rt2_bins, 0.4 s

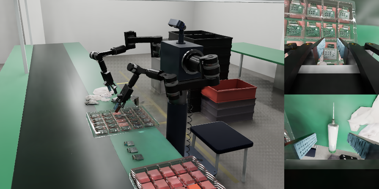R 406 -408 105, -32 -12 -94, 33 -94 0, 78. L 461 -111 71, 50 -13 -86, -2 -99 14, 33. Camera 914 1670 859, -33 -88 -34, -94 35 0

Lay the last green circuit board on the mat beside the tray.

0 128 128 128 128 128 128 13 127 128 117 128 128 125 155
